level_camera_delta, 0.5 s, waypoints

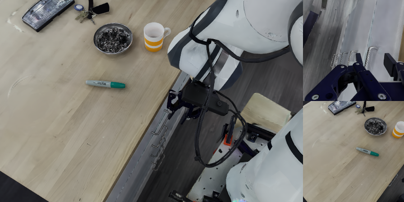R 83 832 364, -40 85 -33, -91 -33 24, 41. Camera 819, 0 89 46, 100 0 0

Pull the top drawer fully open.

R510551520499521502501
